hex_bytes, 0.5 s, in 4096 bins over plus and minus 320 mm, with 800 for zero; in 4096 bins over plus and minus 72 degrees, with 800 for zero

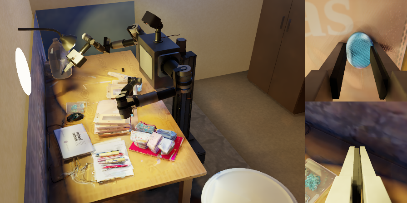R -653 1028 1922, -64 57 -51, -68 -10 73, 0. L -155 1283 1703, 1 100 0, 100 -1 9, 19. Base. Head 9 52. Camera 1300, 0 56 83, 100 0 0

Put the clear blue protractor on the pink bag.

800800800800800800FFF80A7EE7B180980E802A14800800800800800
